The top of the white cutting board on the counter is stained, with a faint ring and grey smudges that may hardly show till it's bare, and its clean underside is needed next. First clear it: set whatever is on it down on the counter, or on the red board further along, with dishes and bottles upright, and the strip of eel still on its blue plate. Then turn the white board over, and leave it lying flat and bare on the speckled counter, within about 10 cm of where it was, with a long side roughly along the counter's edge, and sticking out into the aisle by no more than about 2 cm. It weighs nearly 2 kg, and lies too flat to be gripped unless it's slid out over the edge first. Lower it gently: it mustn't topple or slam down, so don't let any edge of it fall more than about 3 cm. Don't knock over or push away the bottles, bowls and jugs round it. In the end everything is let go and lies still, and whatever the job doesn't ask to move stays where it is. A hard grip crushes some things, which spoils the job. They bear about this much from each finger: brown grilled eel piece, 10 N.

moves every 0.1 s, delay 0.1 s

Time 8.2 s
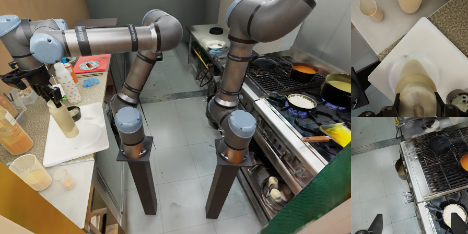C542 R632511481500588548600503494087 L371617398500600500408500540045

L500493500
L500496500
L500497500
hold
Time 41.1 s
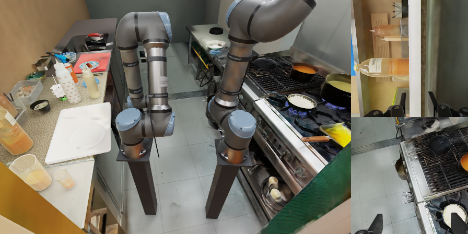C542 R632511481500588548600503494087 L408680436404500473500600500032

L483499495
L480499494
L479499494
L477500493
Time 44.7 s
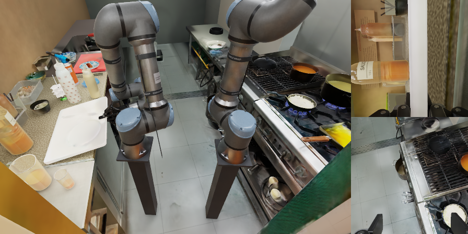C542 R632511481500588548600503494087 L392668432405519474518598504019

L494476499503500490490
L495480500503500492490
L494481499503500492490
L493480499503500492490
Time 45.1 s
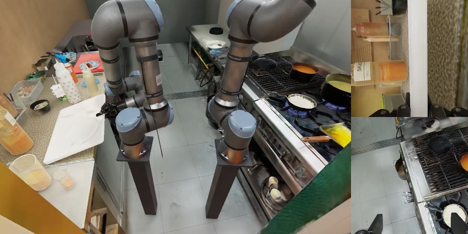C542 R632511481500588548600503494087 L390663431407527475526596507019

L492479499503500491490
L491478499503500491490
L491477499503500490490
L490477499503500490490
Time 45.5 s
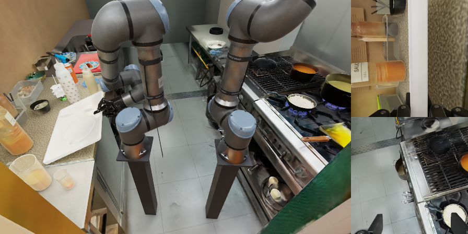C542 R632511481500588548600503494087 L389659431409534476533594509019

L492481499502500492490
L491481499502500492490
L491481499502500492490
L490479498502500492490
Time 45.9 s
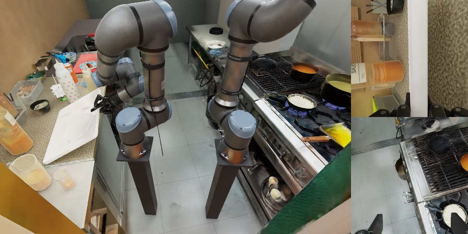C542 R632511481500588548600503494087 L387654430412542476540591511019

L489478498503500491490
L488477498503500491490
L488477498503500491490
L489479498503500492490
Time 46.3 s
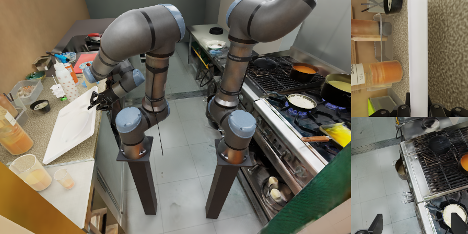C542 R632511481500588548600503494087 L384649430416549477547587512019

L488479498503500492490
L487479498503500492490
L486479498503500492490
L485478498503500491490
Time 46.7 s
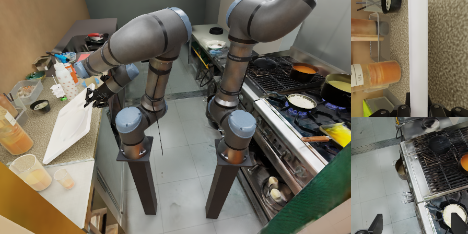C542 R632511481500588548600503494087 L382645429420556478554583515019

L485478497502500491490
L485478497502500491490
L486479497502501492490
L486480498502501492490
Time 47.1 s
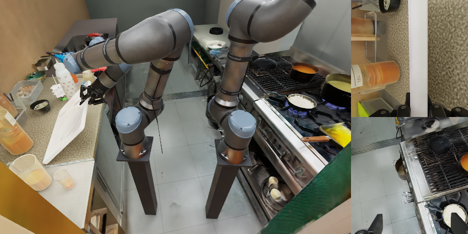C542 R632511481500588548600503494087 L379640428425562479560578516019

L486479498503501492490
L485479498503501492490
L484479498503501491490
L484478498503501491490
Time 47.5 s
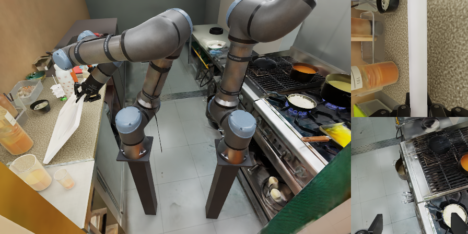C542 R632511481500588548600503494087 L376636427430568481566573517019

L484478498503501491490
L485480498502501492490
L486480499502501492490
L486479500502501491490
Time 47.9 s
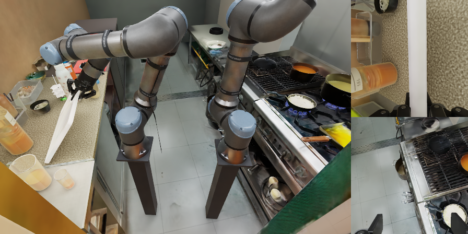C542 R632511481500588548600503494087 L372632427435574483572567519019

L486478501503501490490
L485477501503501490490
L485477501503501489490
L487480501503501491490
